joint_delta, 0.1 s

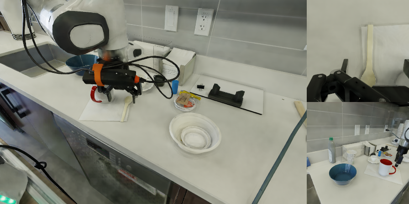R joints 8 -6 -26 -158 3 156 -45, 393 -106 59, 7 4 -100, -45 89 1, 87. Camera 70 -431 411, 67 40 -62, 51 -86 1

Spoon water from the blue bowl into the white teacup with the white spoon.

R513531494502551533455500
